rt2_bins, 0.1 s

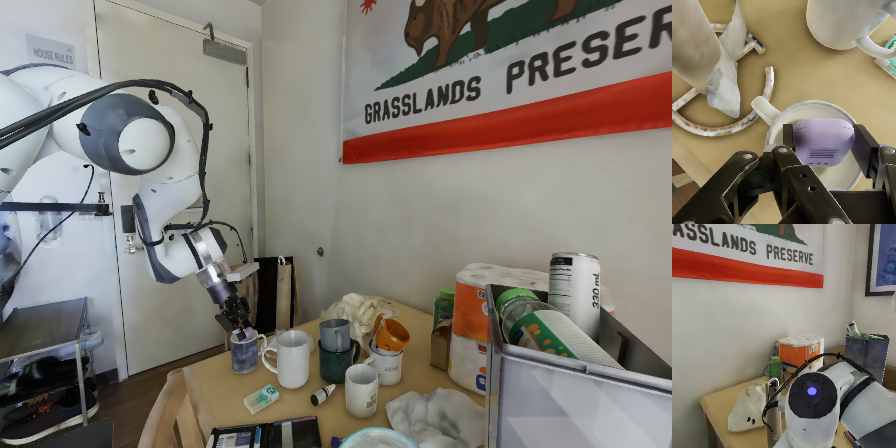R 508 280 105, 32 -36 -88, -71 -71 3, 45. Camera 247 -464 517, 62 78 -12, 78 -62 1

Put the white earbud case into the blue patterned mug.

0 128 128 128 128 128 128 240
